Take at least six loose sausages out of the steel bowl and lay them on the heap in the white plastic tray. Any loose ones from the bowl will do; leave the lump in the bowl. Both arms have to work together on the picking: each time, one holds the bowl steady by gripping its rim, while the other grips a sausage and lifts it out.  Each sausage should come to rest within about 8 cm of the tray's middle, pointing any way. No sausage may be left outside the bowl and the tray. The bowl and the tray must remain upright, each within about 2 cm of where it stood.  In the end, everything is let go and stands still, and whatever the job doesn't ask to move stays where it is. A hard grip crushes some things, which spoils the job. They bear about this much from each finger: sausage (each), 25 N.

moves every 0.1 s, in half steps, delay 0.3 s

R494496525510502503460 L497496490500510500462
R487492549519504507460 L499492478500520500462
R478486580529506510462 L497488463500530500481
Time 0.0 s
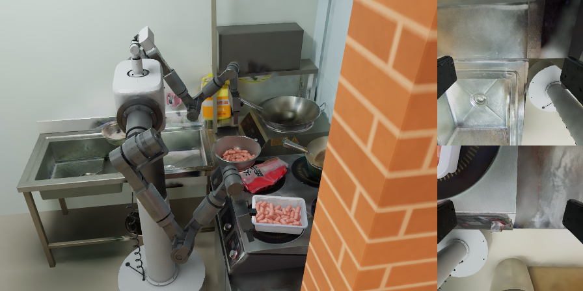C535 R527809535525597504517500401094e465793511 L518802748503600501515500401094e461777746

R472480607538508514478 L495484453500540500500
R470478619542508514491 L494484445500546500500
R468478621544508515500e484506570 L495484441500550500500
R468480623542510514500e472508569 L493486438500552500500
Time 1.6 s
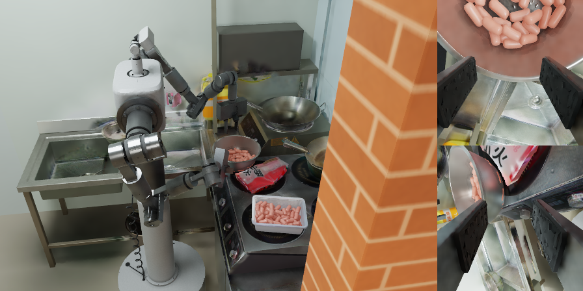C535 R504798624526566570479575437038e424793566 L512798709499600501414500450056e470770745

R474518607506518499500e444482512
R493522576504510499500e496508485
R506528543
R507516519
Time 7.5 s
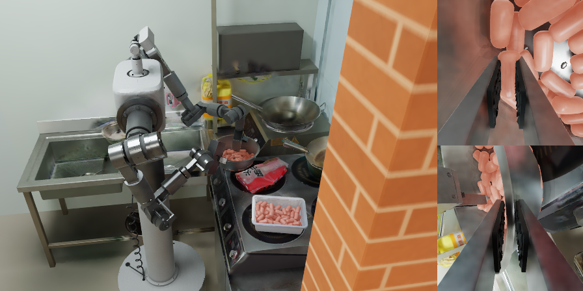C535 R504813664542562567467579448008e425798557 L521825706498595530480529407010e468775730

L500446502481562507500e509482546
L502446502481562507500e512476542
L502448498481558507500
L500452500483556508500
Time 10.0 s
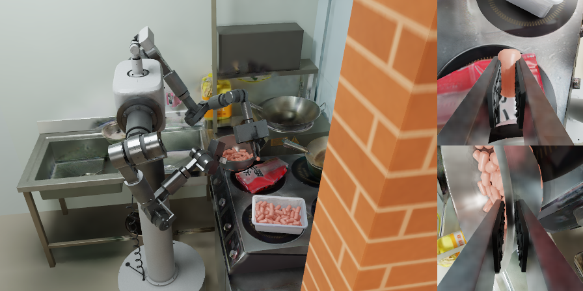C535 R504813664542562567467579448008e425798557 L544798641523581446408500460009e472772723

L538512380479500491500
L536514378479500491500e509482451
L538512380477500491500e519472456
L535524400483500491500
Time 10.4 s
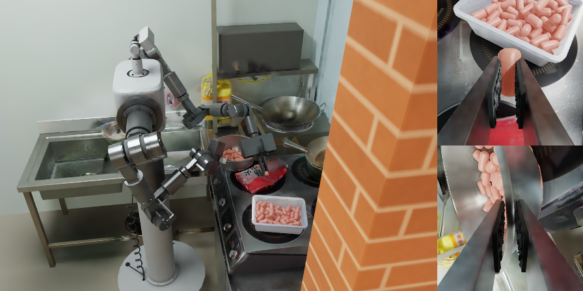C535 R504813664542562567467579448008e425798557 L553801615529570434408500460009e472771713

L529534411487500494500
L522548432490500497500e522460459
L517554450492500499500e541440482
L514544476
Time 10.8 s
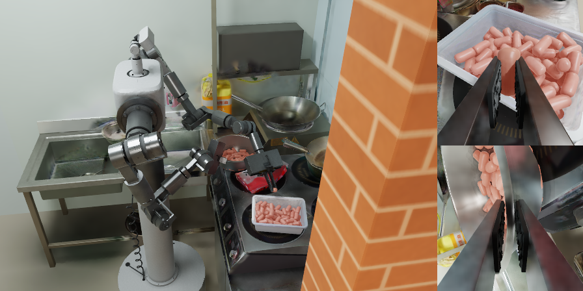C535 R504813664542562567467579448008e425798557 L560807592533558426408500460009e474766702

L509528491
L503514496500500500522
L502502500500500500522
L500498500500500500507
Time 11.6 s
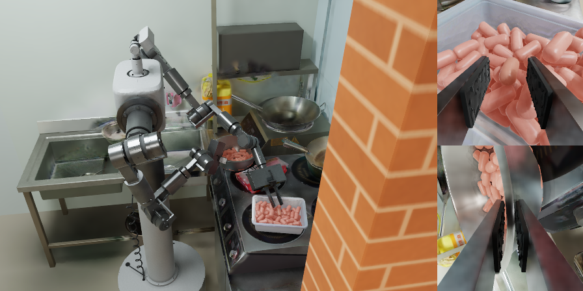C535 R504813664542562567467579448008e425798557 L563818583533555423408499460031e481755696

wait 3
L493482517
L487462534
L477452563506492503500
L469448588509486505500e469564586
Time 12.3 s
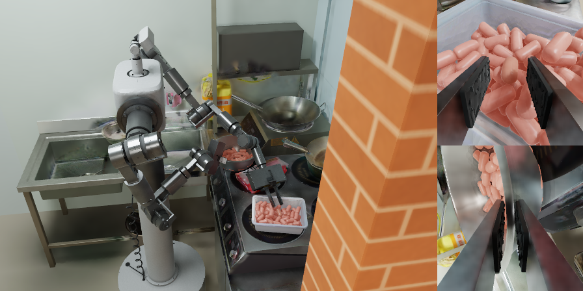C535 R504813664542562567467579448008e425798557 L563817583533554423409499460031e481756698

L465462612517478509493e447580561
L460478619519468519493
L462484620521466519500
L464484624521464519500e466536511
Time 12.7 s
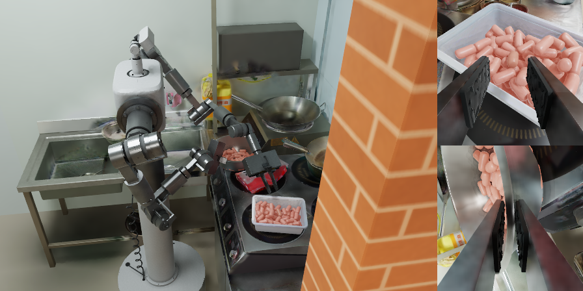C535 R504813664542562567467579448008e425798557 L558806598537559428412497453029e479764715

L464482624521464519500e466534495
L458484619519464521500
L458484619521464519500
L460484621521464519500
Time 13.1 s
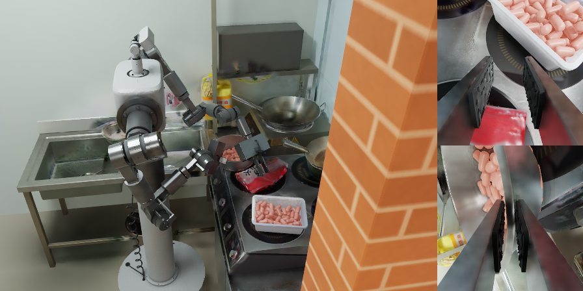C535 R504813664542562567467579448008e425798557 L549803624543575450428494430025e472772721

L456488619521462521500e499500490
L454490621523460522500e500498484
L447496613523460524500
L445502611523458524500
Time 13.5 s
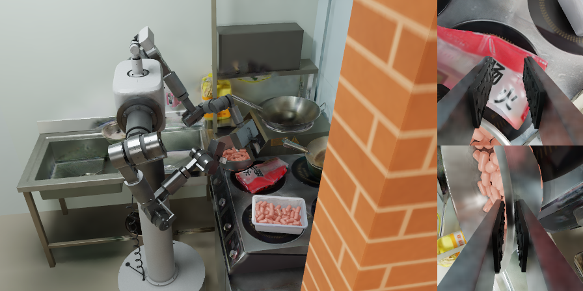C535 R504813664542562567467579448008e425798557 L540799650541588475451497413025e471773722

L438512608525456526500
L430520605526454528500
L429530597526456526500
L428538592526456526500
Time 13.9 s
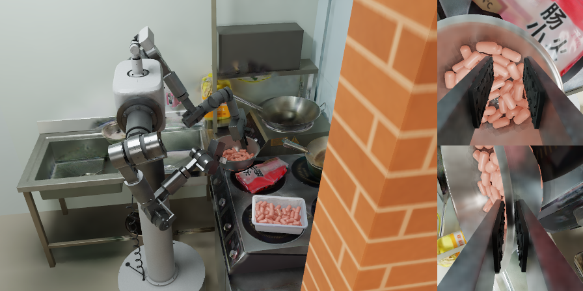C535 R504813664542562567467579448008e425798557 L529799675527596502481508402025e471773720

L450554565518468517500
L469566546511480510500e479522535
L485568530505492507500e481518544
L495564519
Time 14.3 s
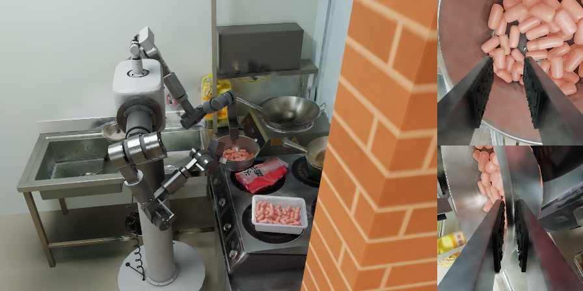C535 R504813664542562567467579448008e425798557 L515806695505596526510525404025e468775719

L498546512
L499528508
L499512504
hold
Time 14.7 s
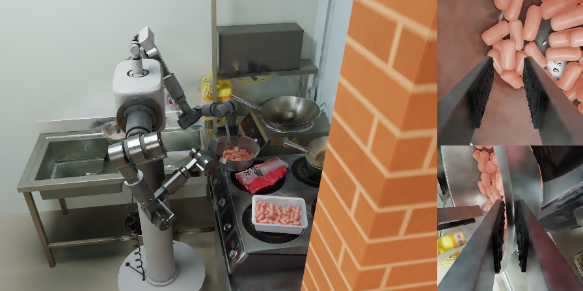C535 R504813664542562567467579448008e425798557 L511819701499596529515529405025e464779725

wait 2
L499520504
L501540510500504500500
L498538512
L499528510
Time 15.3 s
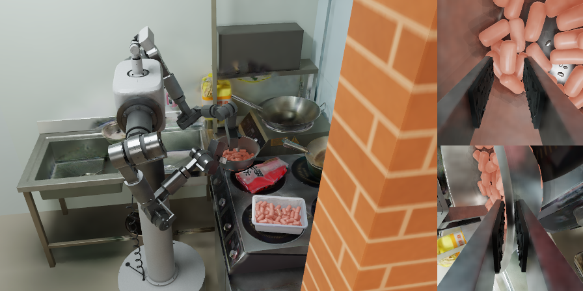C535 R504813664542562567467579448008e425798557 L512822702499596529515529406025e463780726

L499524508
L499522508
L499512504500502502495
L500504502500500502495e491506491
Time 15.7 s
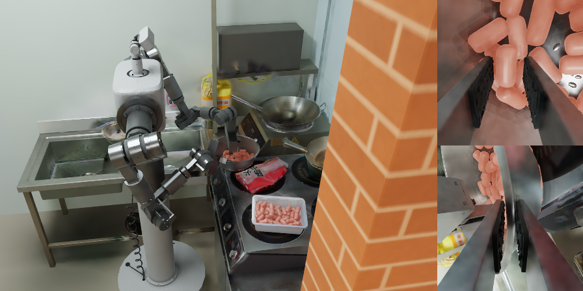C535 R504813664542562567467579448008e425798557 L512829704500596529513529405025e460782729

L500500500500500500493e492506489
L498500498500500500493
L500500500500500500493
L500500500500500500494
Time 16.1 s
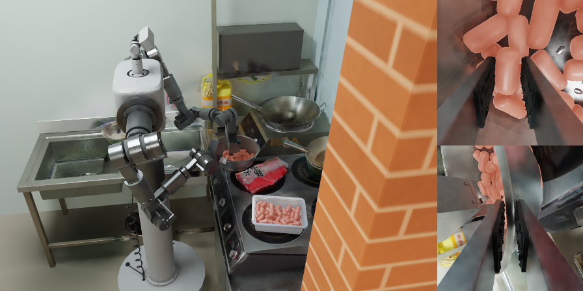C535 R504813664542562567467579448008e425798557 L512831704500596529512529405019e459783729

L500500500500500500495
hold
hold
hold
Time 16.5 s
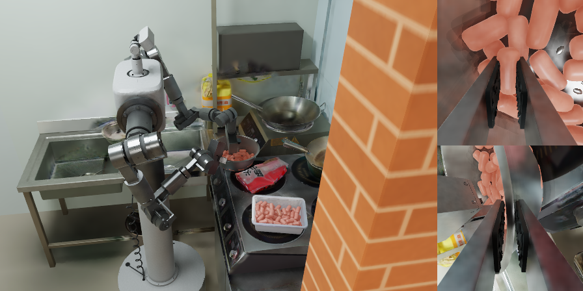C535 R504813664542562567467579448008e425798557 L512831704500596529512529405010e459783729

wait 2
L499478494498502500500
L500456488498504500500
L502448488495526503500
L503450492491546507500
L502454498489554508500
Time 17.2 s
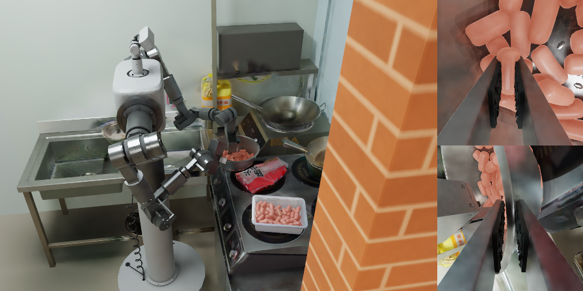C535 R504813664542562567467579448008e425798557 L511829704499596529512529405009e459783729

L502456500489560508500
L500456500487562508500
L502454500487564508500e515478535
L502454500487564508500e518476531
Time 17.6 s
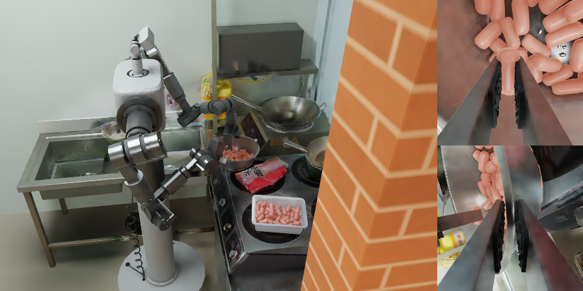C535 R504813664542562567467579448008e425798557 L511819702503598521476521405009e463779734

L500454498487562508500
L502456500489560508500
L502460500489558508500
L500470502491542507500
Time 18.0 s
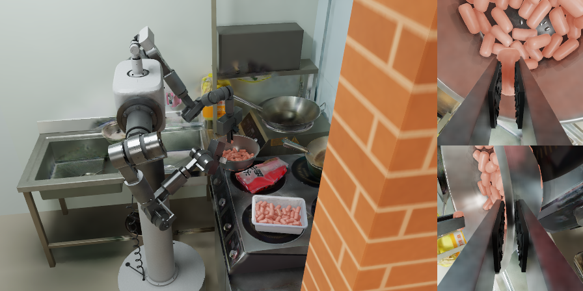C535 R504813664542562567467579448008e425798557 L511809702503599509433509427009e467774742

L500476502493528503500
L500488500498514502500
hold
hold
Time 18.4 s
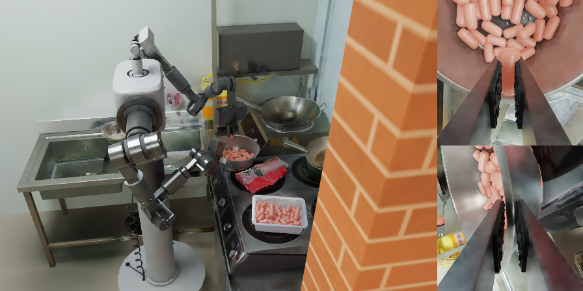C535 R504813664542562567467579448008e425798557 L511802702500600501410500456009e472767749

hold
hold
hold
hold
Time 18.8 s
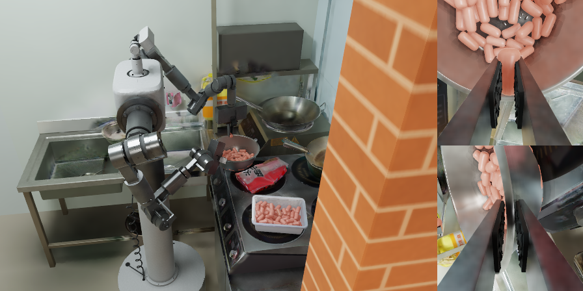C535 R504813664542562567467579448008e425798557 L511801702499600500409500459009e472766749

hold
L517496478492500497500
L533492456483500493500
L553486427473500488500
L566484407468500485500
L568486395468500485500
L565490390468500485500
L559494385470500487500
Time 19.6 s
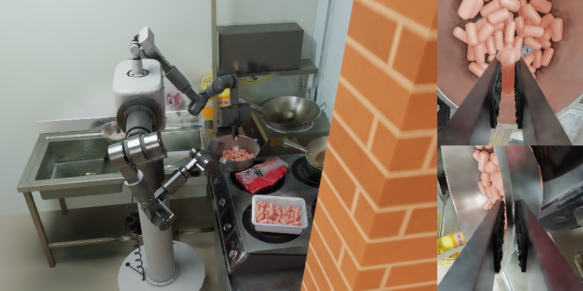C535 R504813664542562567467579448008e425798557 L520799690506599486409499459009e473767746

L556498383471500488500
L550502382473502488500
L546506379473502490500
L542510379475500490500
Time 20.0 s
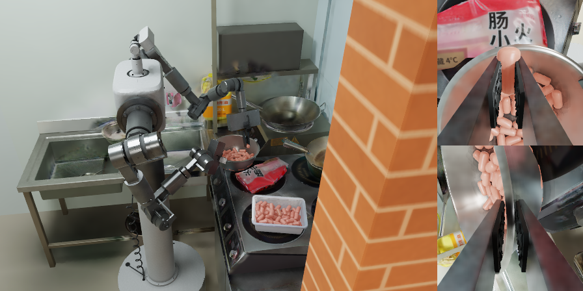C535 R504813664542562567467579448008e425798557 L534797667516592463409500459009e473769737

L538512380479500491500
L536512378479500491500
L536512376477500491500e502496456
L536512376477500491500e508490463
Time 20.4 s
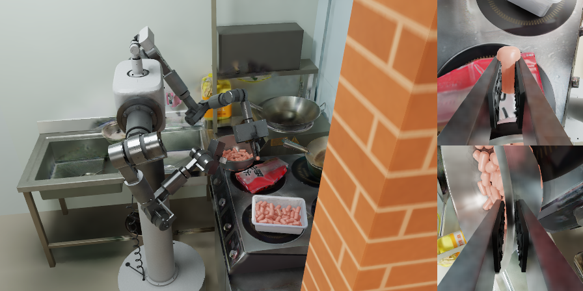C535 R504813664542562567467579448008e425798557 L544798641523581447408499460009e472772725

L538512380479500491500
L538512378479500491500
L536514378479500491500e512474443
L532526392483500491500e521466457
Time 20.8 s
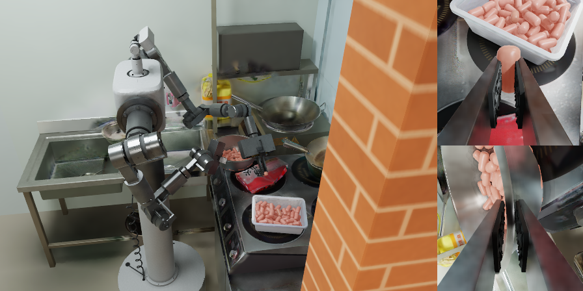C535 R504813664542562567467579448008e425798557 L552802615528570434409499460009e472771714

L531534410485500492500
L524548431490500497500
L518556448494500499500
L512542473
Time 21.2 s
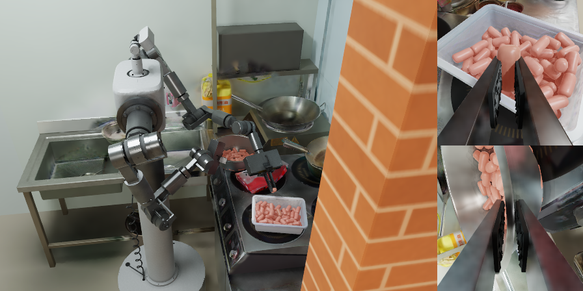C535 R504813664542562567467579448008e425798557 L559807591533558426408500460009e474766702

L505528491
L503514496498500500520
L502502500500500500520
L500500500500500500506
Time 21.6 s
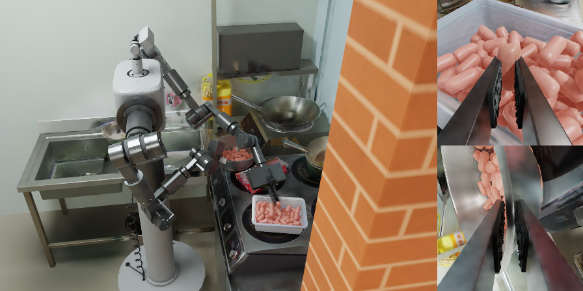C535 R504813664542562567467579448008e425798557 L563817582533555423408499460009e479757696

hold
hold
hold
hold
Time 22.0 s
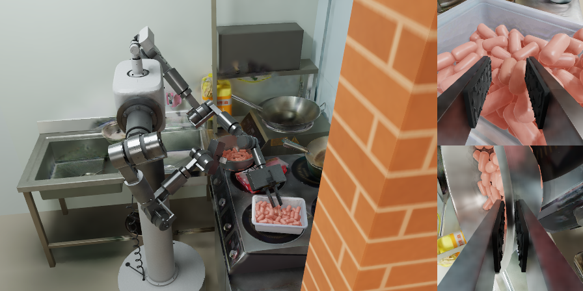C535 R504813664542562567467579448008e425798557 L563818582533555423408499460029e481755696

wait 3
L493482517
L487462532
L478454566508506499500
L469448586516508500500e493532586
L466460604524514502492e492524572
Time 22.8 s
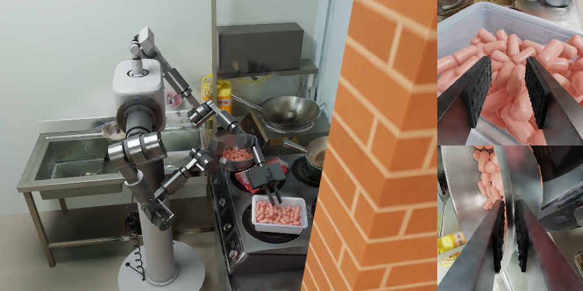C535 R504813664542562567467579448008e425798557 L562815584533554423409498460029e481756701

L464476618530516504492
L466480622534518505500
L464480622534520503500e513478552
L464482620534520503500e503490535
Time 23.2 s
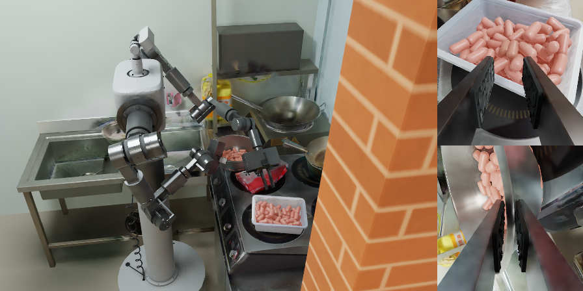C535 R504813664542562567467579448008e425798557 L554806602526565428405502468023e482759718

L462484620536520505500
L462482620536520505500
L464480622536520505500e508480525
L460484619536520505500e501496510
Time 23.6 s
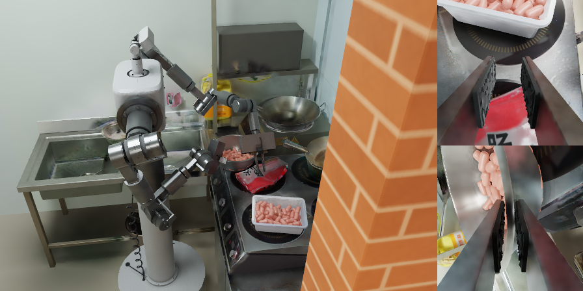C535 R504813664542562567467579448008e425798557 L546802628514582444401505484021e485754730

L453490614538520506500
L447494612542524504500
L441498613544526504500e502498500
L428512603547528507500e493522479
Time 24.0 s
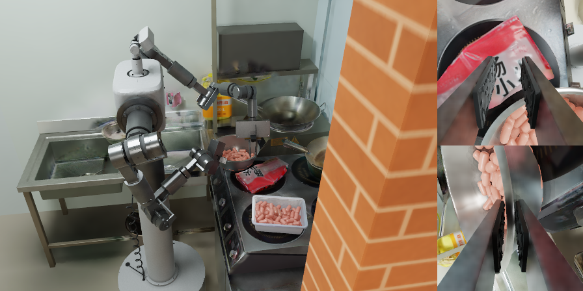C535 R504813664542562567467579448008e425798557 L537799654503594467400503501021e488749735

L414526588551530508500
L418538575549530507500
L426548566546526507500e475554466
L447562547530516504500e460574470
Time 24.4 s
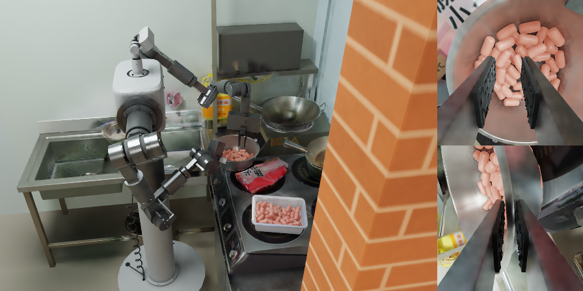C535 R504813664542562567467579448008e425798557 L523800677496600502402495521021e488748736

L470572526514508502500
L485570520506504501500
L494564513e460554498
L496546512e463550491
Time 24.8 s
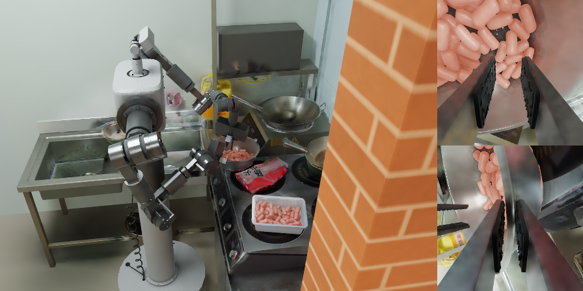C535 R504813664542562567467579448008e425798557 L510811689495595530407484534021e483758731

L495528507
L497512504
Le493510493
Le493508493
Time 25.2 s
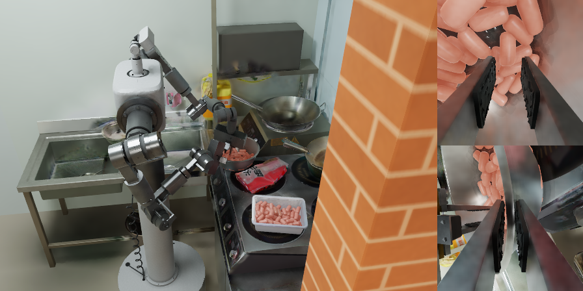C535 R504813664542562567467579448008e425798557 L508823692494595531408483535021e476767732

hold
hold
hold
L497522506498500502500
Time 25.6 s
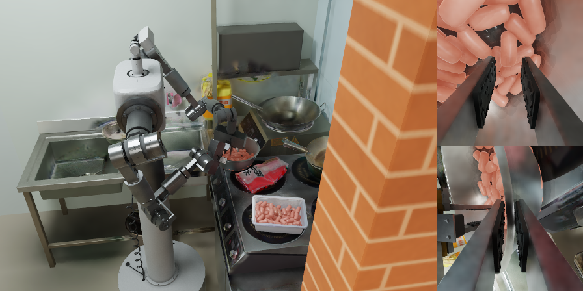C535 R504813664542562567467579448008e425798557 L508823692495595531408484535021e475769731

L496542512496502501500
L496538514e464536499
L497528510498502502500e462540486
L493526503
L495524505
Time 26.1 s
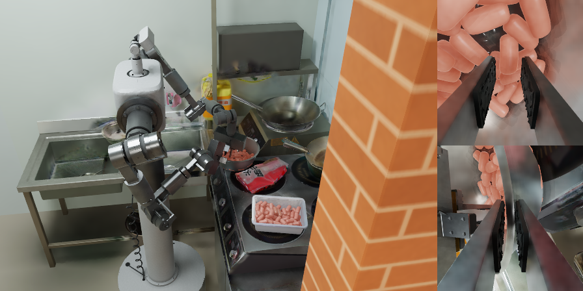C535 R504813664542562567467579448008e425798557 L508828694495595530408484536021e473771733

L497514504500500500495e474524482
L500504502500500500495e474526472
L498502498500498500493
L498502500500498500493
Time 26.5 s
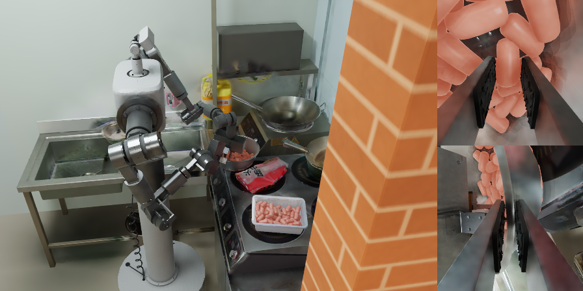C535 R504813664542562567467579448008e425798557 L508833695495596528409484537019e468776731

L498502502500500500494
hold
hold
hold
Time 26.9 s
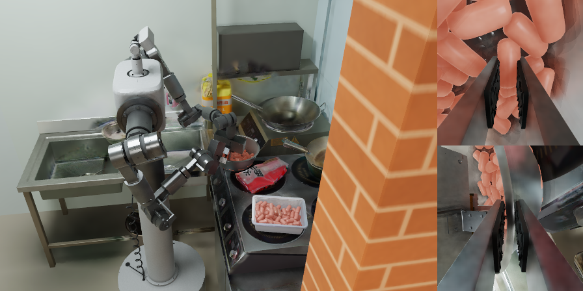C535 R504813664542562567467579448008e425798557 L508833695495596528408484537011e465779728

hold
L501476494500498500500
L502452488498494500500
L500438488493474495500
L501428492485454490500e494504471
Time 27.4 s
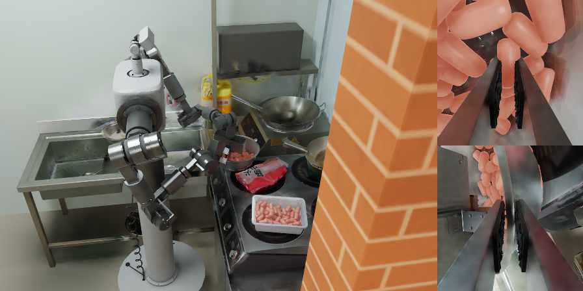C535 R504813664542562567467579448008e425798557 L508832695495596528408484537008e465779728

L501428496481444489500e492506475
L501426496480438487500
L501426496480438487500
L501428496480440487500
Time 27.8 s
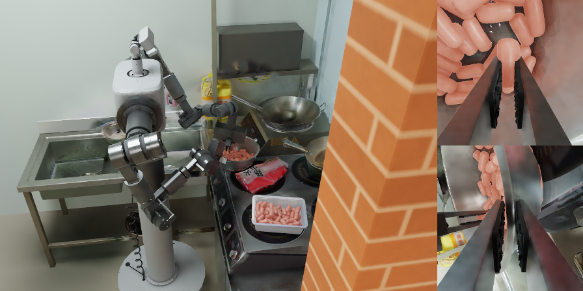C535 R504813664542562567467579448008e425798557 L508819693494598520401491514008e465778724

L500446498485454492500e508492501
L498466498491470495500e513490520
L500482502496486497500
hold
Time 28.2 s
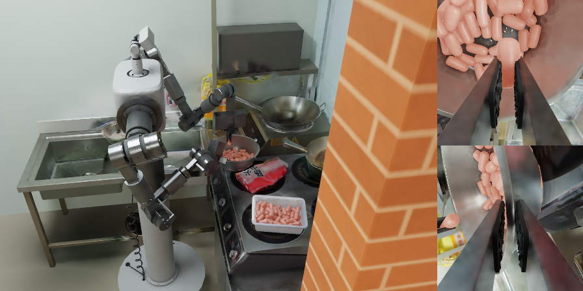C535 R504813664542562567467579448008e425798557 L508804692497600503405498470008e464779718

hold
hold
hold
L523496481491500495500
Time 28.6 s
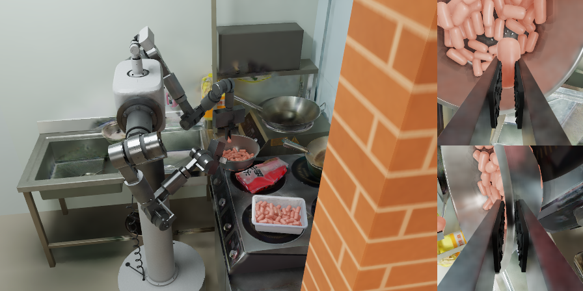C535 R504813664542562567467579448008e425798557 L508801693499600500408499460008e466777720

L546490464483500491500
L568486439475500488500e524478516
L587484416468500485500e528474518
L585486403468500487500
L578488394470500487500
L569494385471500488500
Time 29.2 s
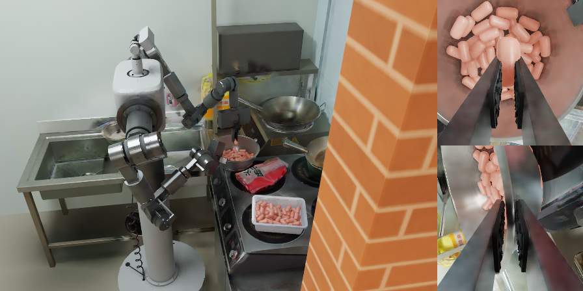C535 R504813664542562567467579448008e425798557 L519799682506599485408500460008e468775720

L560498379473500488500e512488490
L547502373477500489500e513488494
L540508377481500489500
L535508372481502491500
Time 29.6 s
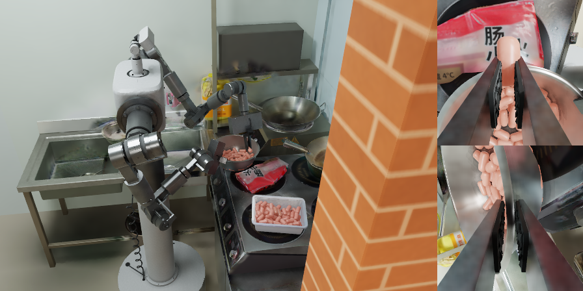C535 R504813664542562567467579448008e425798557 L535797658515592464408499460008e471772716

L533508371479502491500e509486469
L533510369479500491500e514482476
L533510373481500493500
L533508369481500493500
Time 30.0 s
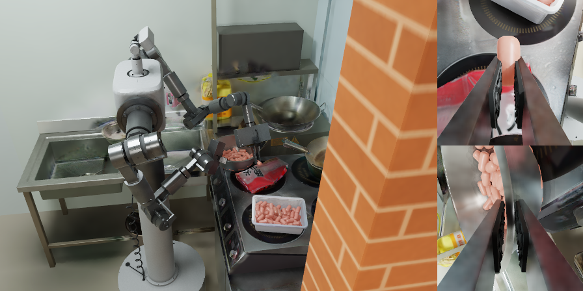C535 R504813664542562567467579448008e425798557 L544798631522584450408500460008e472770709

L533510371481500491500e511472453
L529524387485500492500e522466475
L526538403487500494500
L525548429491500495500
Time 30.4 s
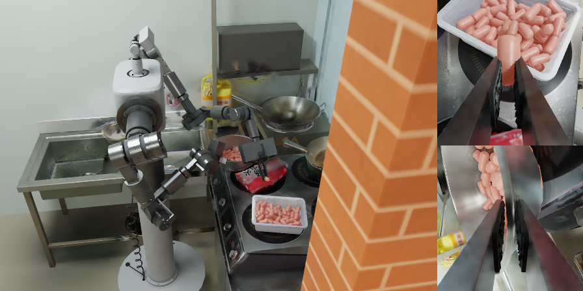C535 R504813664542562567467579448008e425798557 L551801604526574438408500460008e473766701

L519560452494500497500
L511552477
L507534493
L503516496500500498520
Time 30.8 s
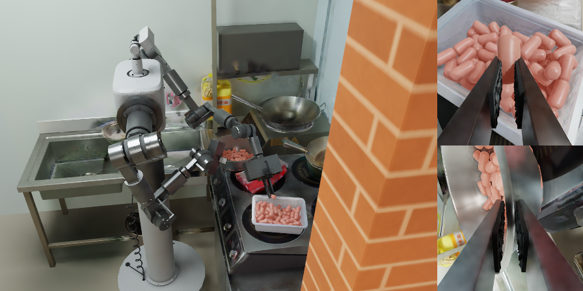C535 R504813664542562567467579448008e425798557 L556811585529567432408500460008e479758696

L502504500500500498520
L500500500500500500506
hold
hold
